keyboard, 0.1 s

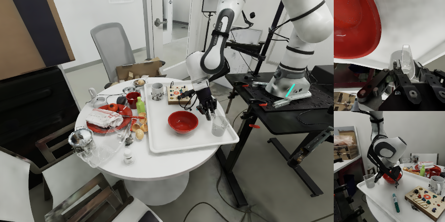R 238 559 633, 33 82 -47, 82 0 58, 25. Camera 636, 0 63 78, 100 0 0

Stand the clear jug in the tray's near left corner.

> d1 x25
